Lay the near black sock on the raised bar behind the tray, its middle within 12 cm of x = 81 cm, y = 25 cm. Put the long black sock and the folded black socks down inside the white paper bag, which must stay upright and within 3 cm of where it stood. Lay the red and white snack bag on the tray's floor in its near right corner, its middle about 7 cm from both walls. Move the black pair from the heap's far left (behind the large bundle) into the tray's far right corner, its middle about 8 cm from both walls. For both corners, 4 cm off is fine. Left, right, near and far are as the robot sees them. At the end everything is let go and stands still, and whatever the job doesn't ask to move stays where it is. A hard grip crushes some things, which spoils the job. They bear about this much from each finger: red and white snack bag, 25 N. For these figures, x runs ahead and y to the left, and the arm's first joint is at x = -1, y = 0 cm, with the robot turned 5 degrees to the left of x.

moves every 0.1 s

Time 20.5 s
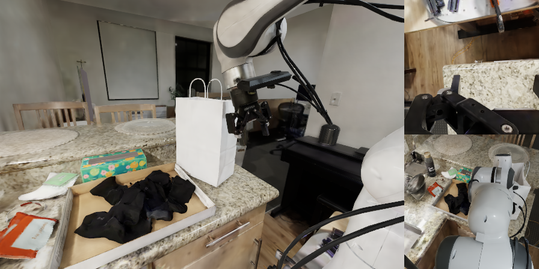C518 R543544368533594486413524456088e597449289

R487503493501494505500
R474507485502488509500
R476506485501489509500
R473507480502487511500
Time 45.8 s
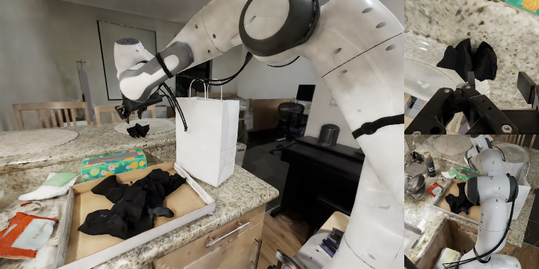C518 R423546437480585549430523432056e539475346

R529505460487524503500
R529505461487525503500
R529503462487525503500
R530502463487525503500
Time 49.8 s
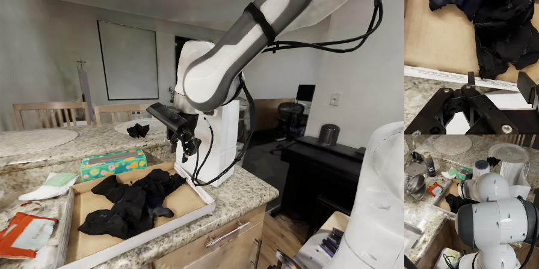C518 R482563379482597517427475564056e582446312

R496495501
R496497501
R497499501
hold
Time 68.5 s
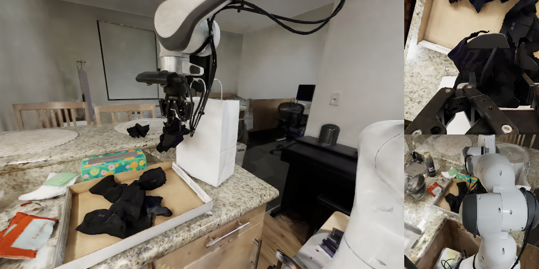C518 R480541386500600501420500560054e577447319

hold
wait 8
R511479496
R523459492500499499490
R534440487
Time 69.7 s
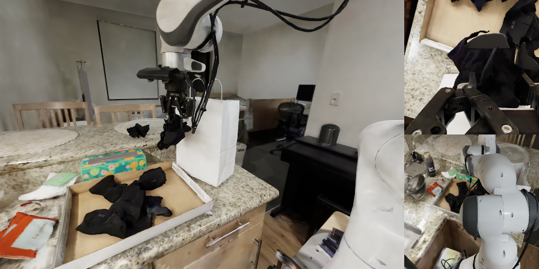C518 R482536385500600501420500560054e580447317

R541428484499498499490
R544424484
R544426485
R543429486498497500490
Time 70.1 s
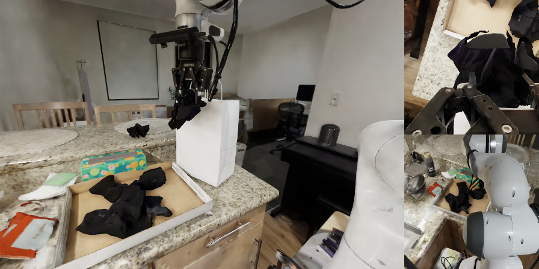C518 R494514380500600502420499559054e593446311

R541431487498497499490
R540438496499496499490
R540443504499496498490
R536458518500496497490e500500496
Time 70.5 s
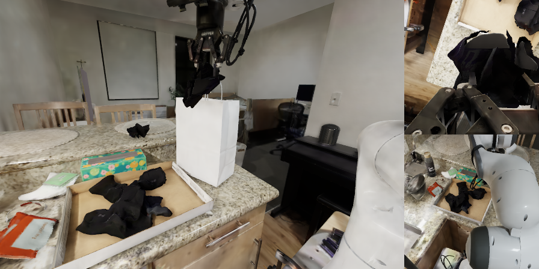C518 R506495379499600503419498559054e601447307

R532469529501497496490e491499500
R527479533501498495490
R523486537501498494490
R520489540501498494490
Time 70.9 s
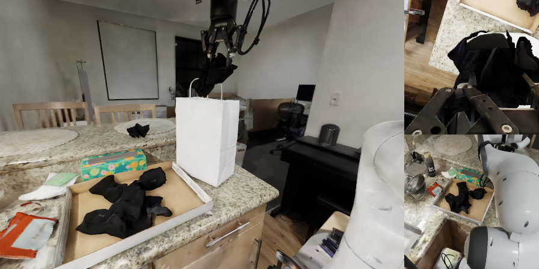C518 R515489388501600507420497560054e601447307

R520490544501498494490
R514493535500498495490
R509493537500498495490
R504493541501498495490
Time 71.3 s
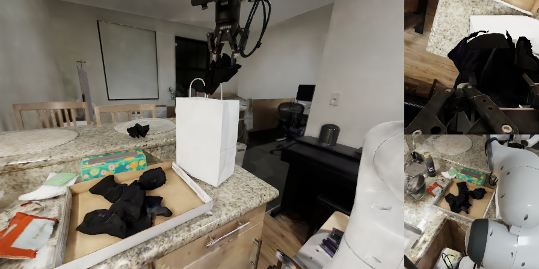C518 R520488398504599510421497561054e599447308

R501494539501498495490
R490497541501497495490
R479500542501497495490
R475501540501497496490
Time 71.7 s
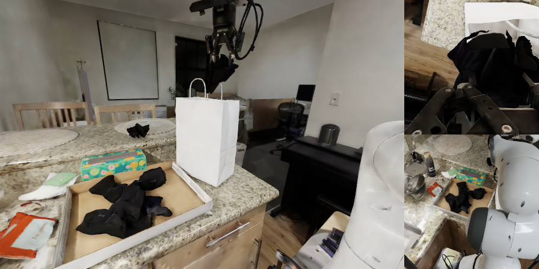C518 R518487409508599512421498561053e591446314

R470504542501497496490
R467506543501497496490
R472505537501497497490
R479517528500497498490
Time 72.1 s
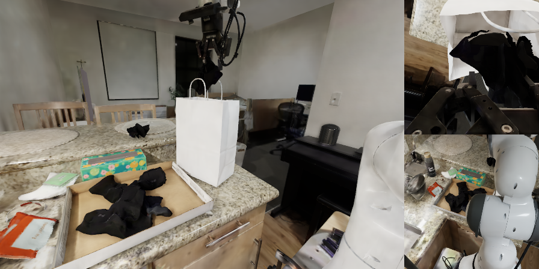C518 R511490418510598515421499562053e582447320

R485527520499497499490
R492537513498496499490
R496544507498497500490
R499549504497497501490
